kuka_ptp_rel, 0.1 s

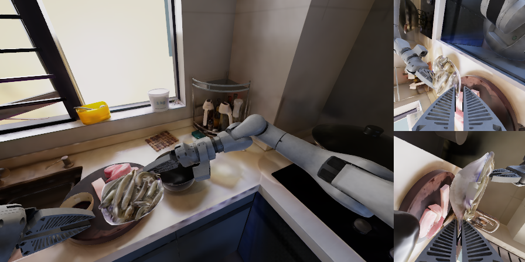R joints 0 -28 -55 -79 -79 64 -20, 431 193 168, -19 94 -28, -42 18 89, 8. L joints -132 23 -102 -152 30 -6 46, 248 291 196, 59 -48 -66, -48 45 -75, 16. Base. Camera 49 24 582, 83 0 -55, 0 -100 0

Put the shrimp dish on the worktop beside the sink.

R: PTP_REL {A1 0.02, A2 -0.07, A3 -0.08, A4 -0.03, A5 -0.06, A6 -0.07, A7 -0.16}
R: GRIP(0.0)
L: PTP_REL {A1 -0.05, A2 0.01, A3 0.01, A4 0.01, A5 0.01, A6 -0.03, A7 -0.04}
L: GRIP(15.8)
